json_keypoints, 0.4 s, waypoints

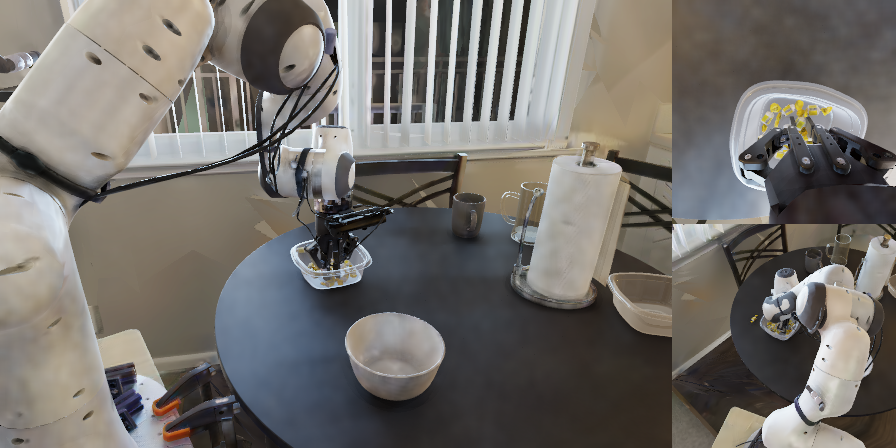R 556 278 15, 0 0 -100, -100 0 0, 24. Camera 46 -503 541, 51 76 -39, 83 -56 0
{"arm": {"points": [556.9, 278.0, 134.8, 578.5, 278.0, 14.8, 534.5, 278.0, 14.9]}}

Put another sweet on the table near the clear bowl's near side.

{"arm": {"points": [556.0, 277.7, 149.0, 565.6, 277.7, 29.0, 545.5, 277.6, 29.1]}}
